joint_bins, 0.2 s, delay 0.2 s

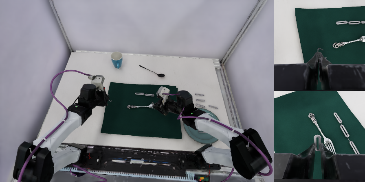R joints 29 71 30 13 -27 -16, 267 -76 128, 47 79 -40, 87 -49 5, 12. L joints -17 62 35 -6 4 -13, 306 188 143, 78 -32 -54, -23 -94 23, 1. Camera -162 28 930, 55 0 -84, 1 -100 1

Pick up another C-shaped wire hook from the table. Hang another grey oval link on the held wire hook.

149 147 122 174 158 141 15 115 123 118 149 124 136 0
